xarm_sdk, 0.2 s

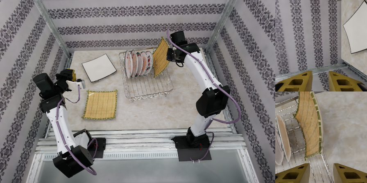R 437 -209 264, 61 -2 -79, -17 -98 -11, 26. L 297 340 316, 93 -23 -29, -28 6 -96, 17. Camera -196 -2 939, 51 1 -86, -2 -100 -2
right.set_servo_cartesian([437.0, -208.6, 264.1, -172.2, -37.1, -14.3])
right.set_gripper_position(239)
left.set_servo_cartesian([296.8, 340.4, 315.8, -106.7, -0.4, -103.7])
left.set_gripper_position(159)

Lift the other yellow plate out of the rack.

right.set_servo_cartesian([458.7, -206.6, 242.7, -172.5, -38.2, -14.1])
left.set_servo_cartesian([296.8, 340.2, 315.8, -106.7, -0.4, -103.8])
left.set_gripper_position(158)
